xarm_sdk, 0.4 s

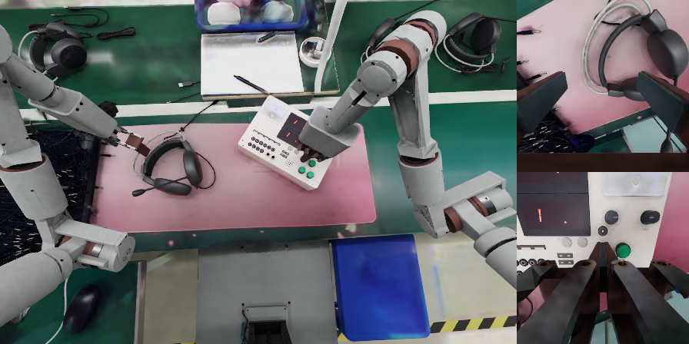R 375 -91 95, 0 1 -100, -53 -85 -1, 0. L 397 339 116, -10 -9 -99, -34 -93 12, 78. Camera 228 49 606, 21 -3 -98, -2 -100 3
right.set_servo_cartesian([375.3, -91.1, 94.8, -179.7, 0.2, -31.9])
right.set_gripper_position(0)
left.set_servo_cartesian([396.8, 338.5, 116.4, 172.9, 3.7, -20.7])
left.set_gripper_position(846)

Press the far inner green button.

right.set_servo_cartesian([371.4, -96.2, 104.6, -180.0, 0.2, -31.8])
left.set_servo_cartesian([396.8, 338.7, 116.4, 172.8, 3.7, -20.7])
left.set_gripper_position(849)
